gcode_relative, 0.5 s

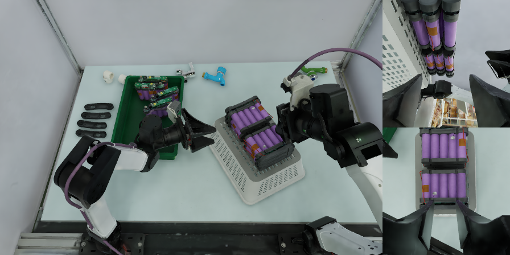R 248 -199 299, 70 35 -63, 45 -89 0, 31. L 301 -4 174, 36 -93 -8, 0 -9 100, 67. Camera -177 4 963, 54 6 -84, 2 -100 -6

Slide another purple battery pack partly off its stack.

T1 G91 G1 X0.0 Y0.0 Z0.0 A0.0 B0.0 C0.0 S29.9
T2 G91 G1 X3.1 Y-8.3 Z-9.1 A2.1 B1.3 C0.2 S67.4
